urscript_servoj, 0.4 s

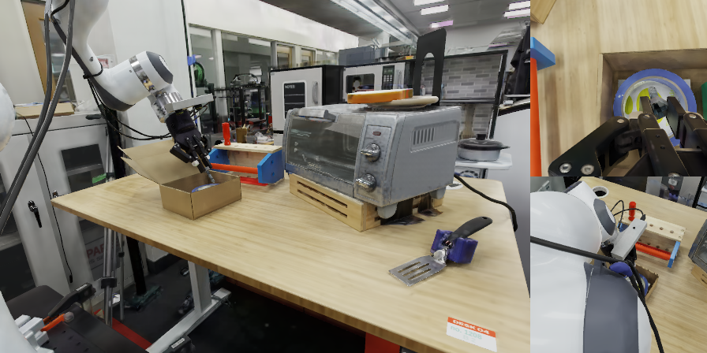R joints 36 24 -13 -110 -28 119 -41, 562 129 106, 2 -52 -85, -98 15 -11, 16. Camera -27 -453 320, 80 52 -30, 52 -85 -6
servoj([0.6252, 0.4125, -0.2295, -1.9185, -0.4832, 2.0719, -0.7113])
rq_move(206)

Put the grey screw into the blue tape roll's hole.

servoj([0.6272, 0.4629, -0.2368, -1.9585, -0.4983, 2.1767, -0.6484])
rq_move(255)
